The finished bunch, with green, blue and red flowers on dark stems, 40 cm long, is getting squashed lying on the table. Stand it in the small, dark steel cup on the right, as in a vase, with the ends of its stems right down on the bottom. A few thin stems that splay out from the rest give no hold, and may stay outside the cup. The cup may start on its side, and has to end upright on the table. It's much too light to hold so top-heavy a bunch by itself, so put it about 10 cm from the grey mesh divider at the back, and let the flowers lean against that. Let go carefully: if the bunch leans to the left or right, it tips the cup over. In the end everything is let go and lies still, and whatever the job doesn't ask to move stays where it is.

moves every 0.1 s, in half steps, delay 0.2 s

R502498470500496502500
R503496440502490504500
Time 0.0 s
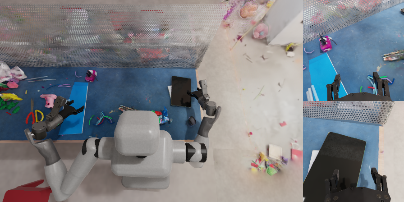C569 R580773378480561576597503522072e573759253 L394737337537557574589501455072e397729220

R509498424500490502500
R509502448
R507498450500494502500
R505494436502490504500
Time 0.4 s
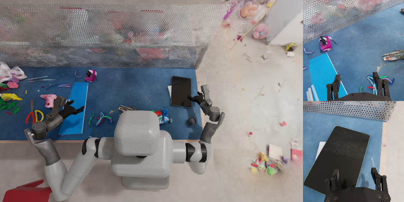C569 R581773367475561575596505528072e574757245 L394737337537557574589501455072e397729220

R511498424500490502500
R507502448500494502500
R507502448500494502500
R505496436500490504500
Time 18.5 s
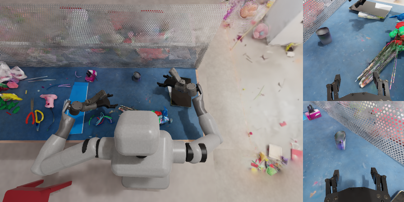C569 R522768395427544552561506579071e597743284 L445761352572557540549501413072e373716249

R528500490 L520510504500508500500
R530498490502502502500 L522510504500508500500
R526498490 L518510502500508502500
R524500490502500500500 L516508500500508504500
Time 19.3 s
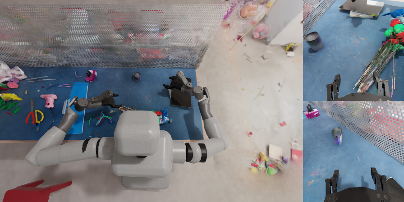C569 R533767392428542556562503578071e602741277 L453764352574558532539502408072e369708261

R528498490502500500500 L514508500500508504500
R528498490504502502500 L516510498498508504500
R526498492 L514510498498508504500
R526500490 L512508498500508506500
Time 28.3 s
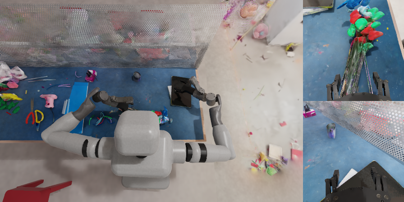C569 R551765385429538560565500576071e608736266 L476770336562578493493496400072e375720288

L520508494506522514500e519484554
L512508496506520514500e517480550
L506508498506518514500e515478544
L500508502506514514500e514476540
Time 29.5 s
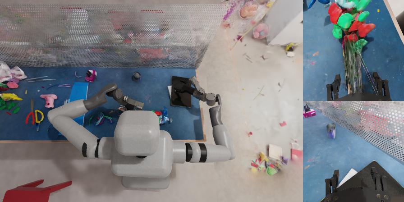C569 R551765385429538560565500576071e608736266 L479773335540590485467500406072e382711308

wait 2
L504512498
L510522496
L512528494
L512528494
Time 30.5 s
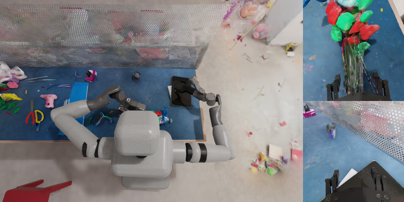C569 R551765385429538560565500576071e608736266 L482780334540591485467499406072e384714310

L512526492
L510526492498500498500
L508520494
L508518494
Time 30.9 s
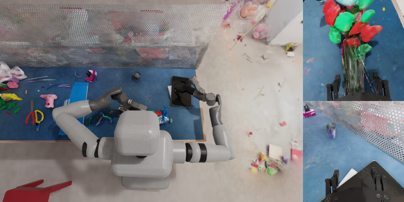C569 R551765385429538560565500576071e608736266 L484784334541590486467500406072e386715311

L508518496
L508518496
L508516496
L506514494
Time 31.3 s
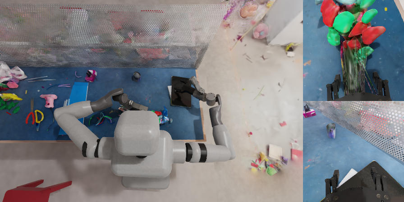C569 R551765385429538560565500576071e608736266 L485788333541590485467500406072e387717311

L506514494
L504512496
L504510498
L504510498
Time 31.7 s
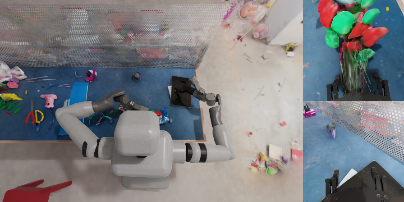C569 R551765385429538560565500576071e608736266 L487790332541590485467499406072e387718312

L506510496
L504508496
L504508496
L504508498
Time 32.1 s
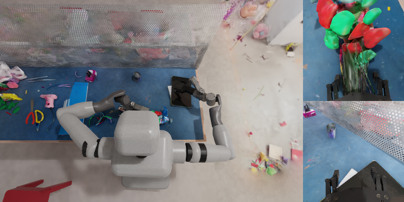C569 R551765385429538560565500576071e608736266 L487791332541590485467499406072e388719312

L504508496
L502508498
L502508496
L504508498
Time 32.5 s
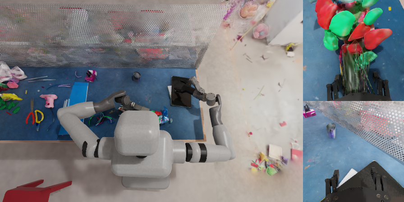C569 R551765385429538560565500576071e608736266 L488793332541590485467499406072e389719312

L504506496
L502506496
L502508496
L504508496
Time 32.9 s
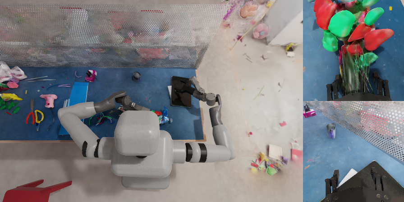C569 R551765385429538560565500576071e608736266 L488794332541590485467499406072e389720312

L504506498
L502504498
hold
hold
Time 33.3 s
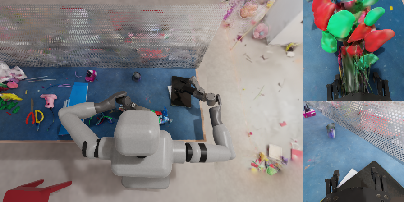C569 R551765385429538560565500576071e608736266 L489795332541590485467499406072e389720312

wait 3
L500500500500500500460
L500500500500500500460
L500500500500500500460
L500500500500500500460
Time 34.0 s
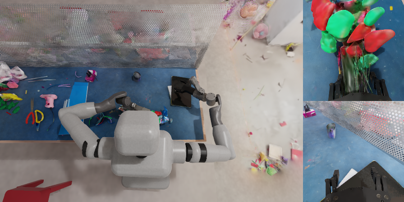C569 R551765385429538560565500576071e608736266 L489795332541590485467499406049e389721312

L500500500500500500460
L500500500500500500460
L500474512508488492490
L498450524516476484490
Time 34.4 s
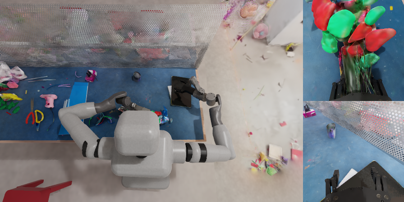C569 R551765385429538560565500576071e608736266 L489795332541590485467499406049e388720311

L493436556518472480490
L489436580518472480490
L485436596520472482490
L485438594520472482490
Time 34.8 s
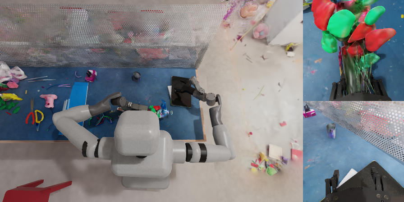C569 R551765385429538560565500576071e608736266 L488784342553585504486514402049e382719305

L487438586520472480490
L487438578520472480490
L489440568518472480490
L491440566518472480490
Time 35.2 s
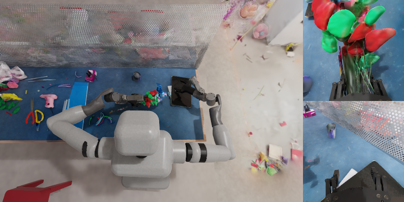C569 R551765385429538560565500576071e608736266 L485772360561575527508527404049e379717299

L491442562520472480490
L491442560520472482490
L491446556518472482490
L493446558518472480490
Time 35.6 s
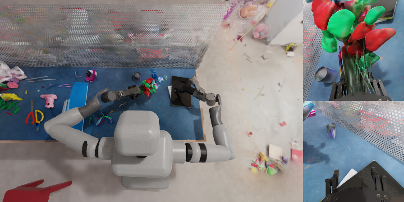C569 R551765385429538560565500576071e608736266 L483761373563561549532537413049e377718295

L495448554520472480490
L495450552520472480490
L497454548518474480490
L495454550518474480490
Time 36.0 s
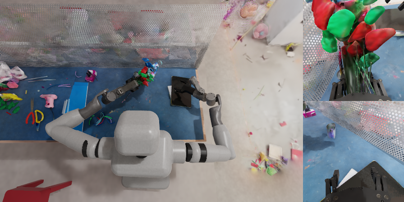C569 R551765385429538560565500576071e608736266 L481751385557545569555542428049e378722294

L495456550518472480490
L495458548518472478490
L497462544520474478490
L493466544520472480490
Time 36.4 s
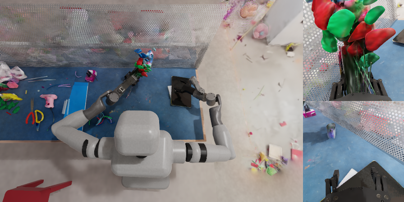C569 R551765385429538560565500576071e608736266 L480742395547527584573541446049e383729295

L494470540518472480490
L494470540518472480490
L496476534516476482490
L498482528514480484490
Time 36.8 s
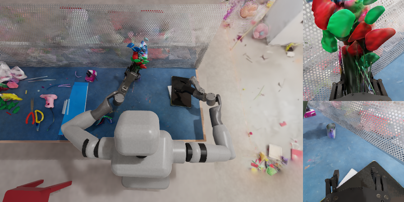C569 R551765385429538560565500576071e608736266 L478736404531509595588536468049e391738297

L498486524512482486490
L496488524510482488490
L496490522510484488490
L498490520512484488490
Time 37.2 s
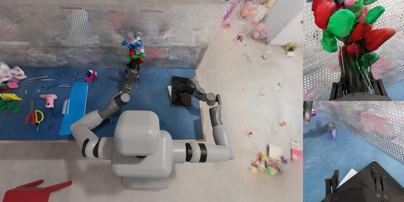C569 R551765385429538560565500576071e608736266 L477733409517498599594529484049e400745299

L500494514508488492490
L500496512506490492490
L496490514510488490490
L498492514510488490490
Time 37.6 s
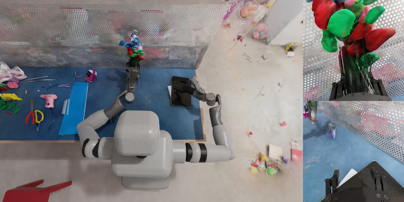C569 R551765385429538560565500576071e608736266 L476732412507490599597523495049e407749301

L500494514508488492490
L498494510506490494490
L500492510506492494490
L498492510506490494490
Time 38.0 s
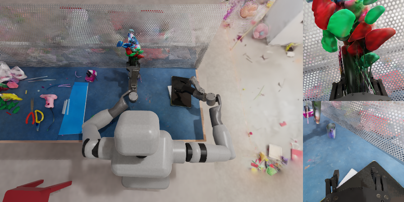C569 R551765385429538560565500576071e608736266 L476731415497484599598517505049e413751303

L498492510508490494490
L500492510508492494490
L500494510506494494490
L500492508504494494490
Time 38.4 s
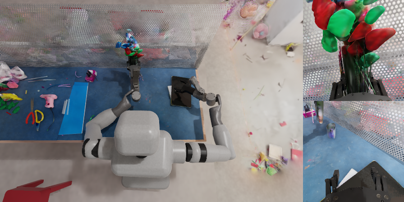C569 R551765385429538560565500576071e608736266 L475731416491481598599513512049e418752304

L498492508504492496490
L498492506504496498490
L498492506504496496490
L498492506506494496490e528510496
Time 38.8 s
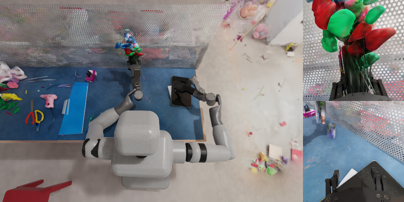C569 R551765385429538560565500576071e608736266 L475731417486479597598509516049e422753304

L498492508506492496490e534512494
L494500508504492494490
L494498506506492494490
L496496506506492494490
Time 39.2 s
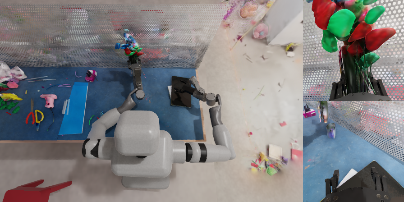C569 R551765385429538560565500576071e608736266 L475730418481476595598506521049e427754304

L498494508506492494490
L498492510506492494490
L496492506504496496490e524506496
L496492504e514506492
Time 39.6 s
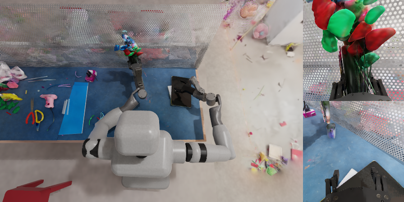C569 R551765385429538560565500576071e608736266 L475731419476474593597502526049e430755305

L494500502
hold
hold
hold
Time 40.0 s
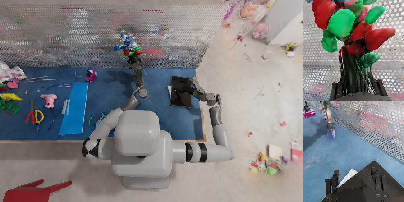C569 R551765385429538560565500576071e608736266 L474730420475473593597501526049e432755304

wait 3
L500510500498500502490
L500522500
L498532500496502502490
L500536500
L500524500
L500524502496500500490
L502526504494500500490
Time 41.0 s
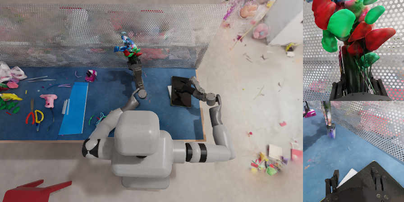C569 R551765385429538560565500576071e608736266 L474735420476475594597502525049e432756303

L502532504492502500490
L500528504492502500490
L498526504492500500490e508506492
L498524506494498498490e510504494
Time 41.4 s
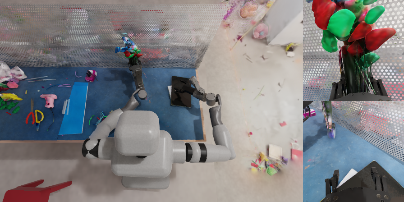C569 R551765385429538560565500576071e608736266 L474740421477479595597503524049e433756302

L500524504494498498490
L498520504494500500490
L500516504494500500490
L498514504
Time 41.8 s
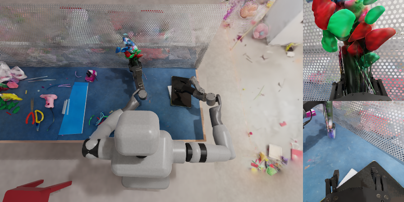C569 R551765385429538560565500576071e608736266 L474744422476483596597504525049e434757302

L498514504496500498490
L500512504
L500512502496500500490
L500512502
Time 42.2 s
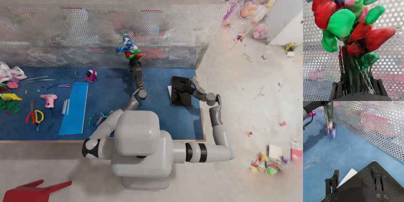C569 R551765385429538560565500576071e608736266 L474747423476486596597504525049e434757302

L500510502496500500490
L500510502
L500508502
L500508502498500498490
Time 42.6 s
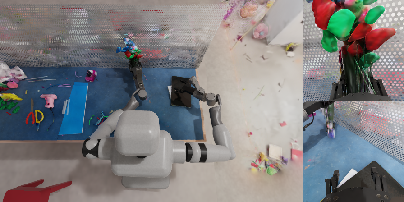C569 R551765385429538560565500576071e608736266 L474749423476488596597505524049e434757302

L500506502
L500506502498500500490
L500504500
L500504502
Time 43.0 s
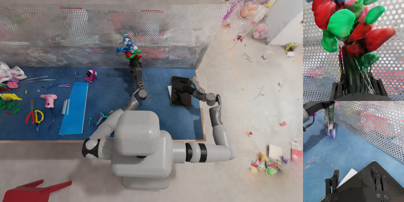C569 R551765385429538560565500576071e608736266 L474750424476489597597505524049e435757302

L500506502498500498490e494494508
L500506502e494494510
L500500502
L500504502498500502490
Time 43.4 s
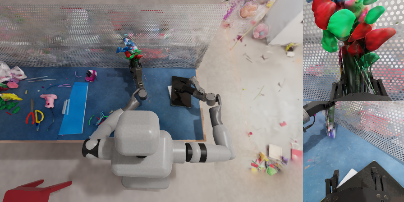C569 R551765385429538560565500576071e608736266 L474751424476491597597505524049e434757302

L498506504
L500504502
hold
hold
